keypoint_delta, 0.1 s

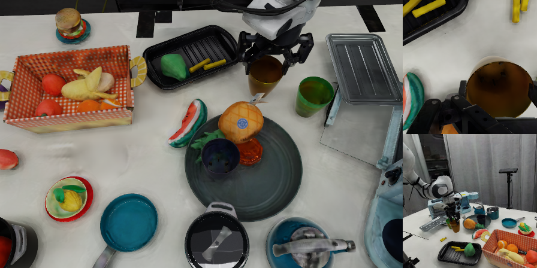R 138 508 410, -3 100 2, 100 3 0, 77. Camera 617, 0 89 45, 100 1 0

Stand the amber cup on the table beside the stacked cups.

R500517507548503494468497496
